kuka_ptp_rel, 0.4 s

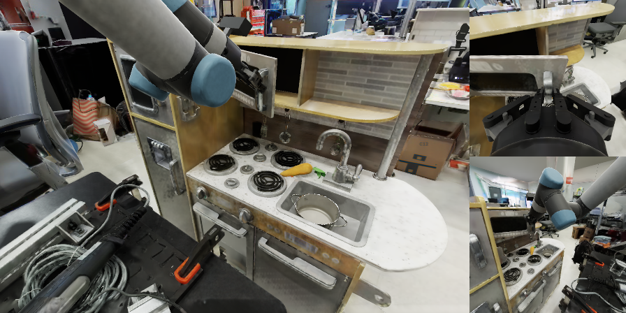R joints -185 -55 101 -185 -101 9, 767 18 403, 72 -25 -65, -33 -94 0, 17. Camera 260 -327 581, 64 54 -55, 63 -77 -3

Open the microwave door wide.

PTP_REL {A1 2.26, A2 -1.22, A3 2.28, A4 -0.32, A5 -4.61, A6 3.98}
GRIP(0.0)
